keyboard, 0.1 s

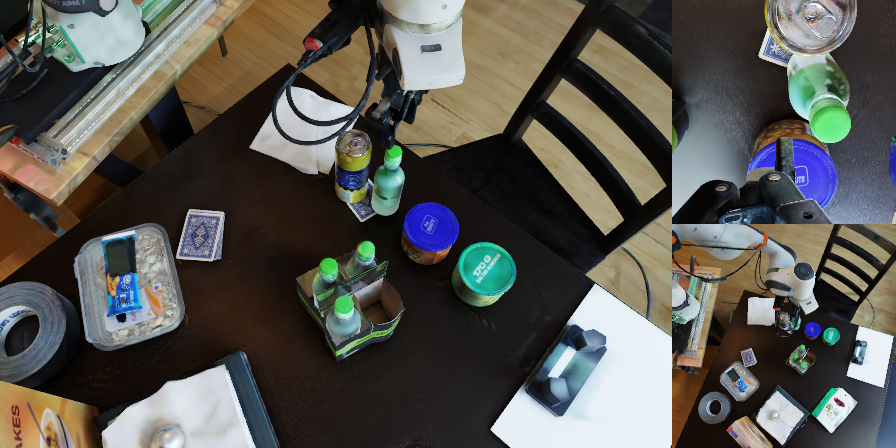R 83 557 438, -1 100 0, 59 0 81, 50. Camera 774, 0 89 46, 100 0 0

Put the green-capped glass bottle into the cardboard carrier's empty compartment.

> f9 x4
